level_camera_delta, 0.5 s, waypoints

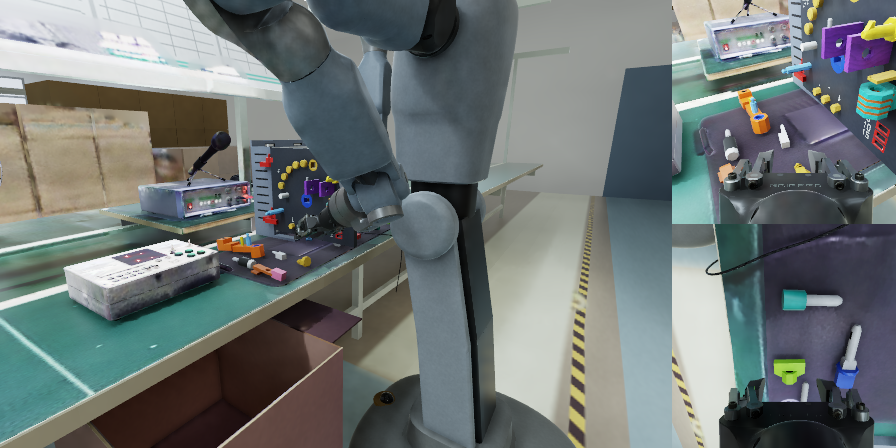R 182 258 1237, 25 86 43, -86 -1 52, 60. L -74 225 793, -49 49 72, 85 7 52, 42. Camera 309, 0 24 97, 100 0 0

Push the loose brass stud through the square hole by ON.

R500500500500500500501 L535557493507474494501
